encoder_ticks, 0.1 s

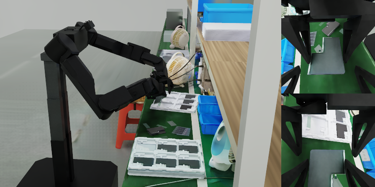R joints -43 18 49 -84 -26 37 43, 487 38 134, 35 67 -65, 93 -16 34, 65. L joints 61 -33 -71 72 19 -54 4, 491 67 135, 7 -80 -60, -92 18 -34, 99. Camera 579 -1760 805, -11 93 -34, 99 11 0
1562,2257,2609,1090,1747,2470,2538,65,2740,1676,1238,2865,2266,1428,2097,99

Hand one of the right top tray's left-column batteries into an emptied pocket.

1562,2257,2609,1090,1747,2470,2538,52,2739,1677,1239,2863,2269,1430,2092,100
